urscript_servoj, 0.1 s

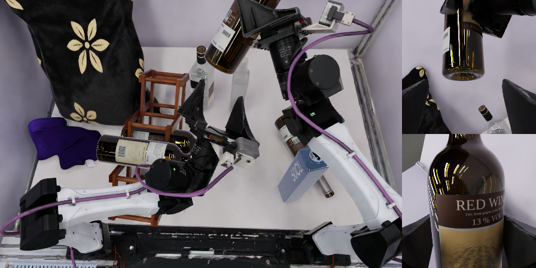R joints 30 80 83 25 10 47, 382 -85 548, 84 29 46, 55 -45 -70, 74. L joints -74 84 61 65 -38 71, 236 -29 456, 76 -38 52, -3 -82 -57, 84. Camera -120 -7 981, 45 3 -89, 2 -100 -2
servoj([0.5189, 1.3925, 1.4547, 0.4281, 0.1798, 0.8185]) # right
rq_move(31) # right
servoj([-1.2837, 1.4689, 1.0590, 1.1408, -0.6713, 1.2367]) # left
rq_move(0) # left

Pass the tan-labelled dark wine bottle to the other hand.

servoj([0.5201, 1.3917, 1.4543, 0.4316, 0.1798, 0.8162]) # right
rq_move(156) # right
servoj([-1.2569, 1.4748, 1.0629, 1.1287, -0.6304, 1.2005]) # left
